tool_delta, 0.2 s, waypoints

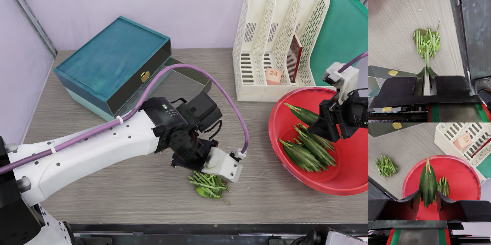R 327 510 292, -46 71 53, 76 0 65, 43. L 17 579 210, 39 92 -9, -41 9 -91, 6. Camera 707, -1 86 50, 100 2 0

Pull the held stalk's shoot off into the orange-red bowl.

R479529489493493510493 L502518527489502504495
